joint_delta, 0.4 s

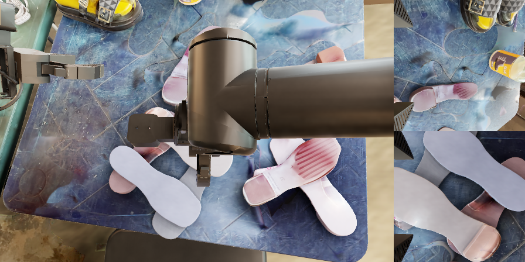R joints -89 -48 105 -131 -63 67 13, 317 -112 68, 1 15 -99, 100 4 1, 108. L joints -27 29 -3 -108 74 89 17, 505 140 140, 43 -49 -76, -43 -85 30, 108. Camera 158 -195 703, 31 14 -94, 4 -99 -14

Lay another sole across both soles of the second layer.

R407405651395709425656499 L394493337613786485852500
